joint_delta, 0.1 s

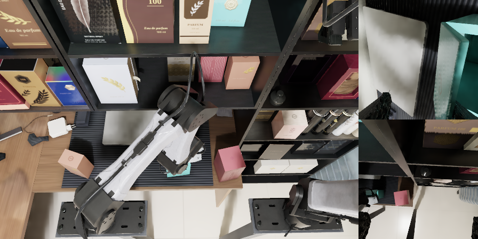R joints -13 77 99 -84 -6 -11, 276 -272 769, 47 0 -88, 0 -100 0, 94. L joints -44 167 53 46 -29 45, 281 66 181, 56 11 -82, -82 -10 -57, 50. Camera -88 49 1132, 47 -1 -89, -2 -100 0

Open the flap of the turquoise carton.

L516468501492515529499
